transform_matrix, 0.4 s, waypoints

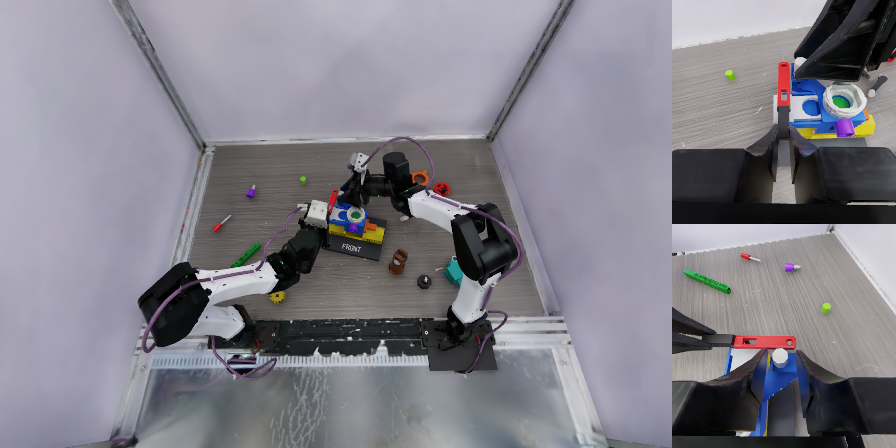R 386 14 162, 24 94 -26, 97 -24 2, 36. L 294 68 152, 94 -28 -22, -28 -96 1, 14. Camera -164 11 956, 49 2 -87, -1 -100 -3
right matrix: 0.044 0.970 0.241 0.386 0.256 -0.244 0.935 0.014 0.966 0.021 -0.259 0.162; gripper: 0.036
left matrix: 0.213 -0.283 0.935 0.294 -0.054 -0.959 -0.278 0.068 0.976 0.009 -0.220 0.152; gripper: 0.014

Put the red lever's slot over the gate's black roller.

right matrix: 0.054 0.970 0.236 0.384 0.260 -0.242 0.935 0.014 0.964 0.011 -0.265 0.160; gripper: 0.037
left matrix: 0.228 -0.272 0.935 0.292 -0.074 -0.962 -0.262 0.071 0.971 -0.010 -0.239 0.144; gripper: 0.000
